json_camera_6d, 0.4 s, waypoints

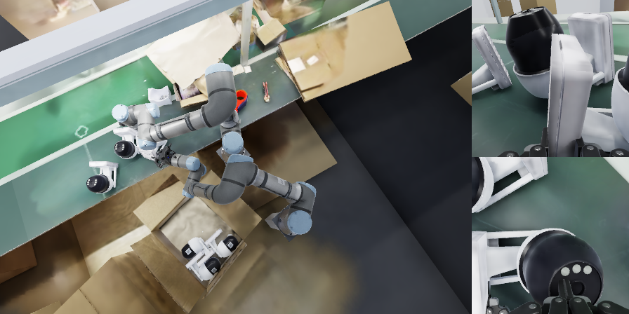R -508 -158 1324, 5 14 99, 35 -93 11, 1. L -507 -8 1400, -89 -15 43, 33 -87 37, 25. Camera 1419, 0 -26 -96
{"right": {"position": [-0.508, -0.158, 1.324], "rotation": [-0.936, -0.340, 0.093, 0.349, -0.931, 0.112], "gripper": 0.001}, "left": {"position": [-0.507, -0.008, 1.400], "rotation": [-0.317, -0.475, -0.821, 0.330, -0.867, 0.374], "gripper": 0.025}}

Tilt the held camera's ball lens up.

{"right": {"position": [-0.498, -0.159, 1.305], "rotation": [-0.936, -0.339, 0.094, 0.346, -0.935, 0.076], "gripper": 0.029}, "left": {"position": [-0.507, -0.008, 1.399], "rotation": [-0.316, -0.474, -0.822, 0.329, -0.867, 0.373], "gripper": 0.000}}
